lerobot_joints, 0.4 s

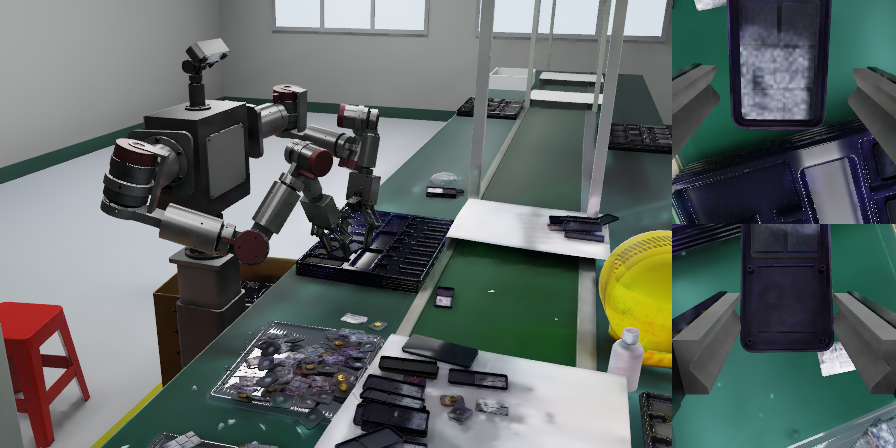R joints 163 -93 -110 -77 45 114 -11, 355 2 114, 14 45 -88, 95 -31 0, 51. L joints 4 89 -31 -67 -81 100 28, 376 80 109, -7 -23 -97, -95 30 0, 70. Camera 937 -1617 820, -32 88 -34, 94 34 0
{"right_j1.pos": 163.2, "right_j2.pos": -93.0, "right_j3.pos": -110.4, "right_j4.pos": -77.0, "right_j5.pos": 45.5, "right_j6.pos": 113.6, "right_j7.pos": -10.6, "right_grip.pos": 62, "left_j1.pos": 4.4, "left_j2.pos": 89.5, "left_j3.pos": -30.9, "left_j4.pos": -67.0, "left_j5.pos": -80.6, "left_j6.pos": 99.7, "left_j7.pos": 27.9, "left_grip.pos": 85}

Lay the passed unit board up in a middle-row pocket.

{"right_j1.pos": 163.9, "right_j2.pos": -93.3, "right_j3.pos": -110.2, "right_j4.pos": -76.2, "right_j5.pos": 45.4, "right_j6.pos": 113.8, "right_j7.pos": -10.7, "right_grip.pos": 13, "left_j1.pos": 4.4, "left_j2.pos": 89.5, "left_j3.pos": -30.9, "left_j4.pos": -66.8, "left_j5.pos": -80.6, "left_j6.pos": 99.6, "left_j7.pos": 28.5, "left_grip.pos": 48}
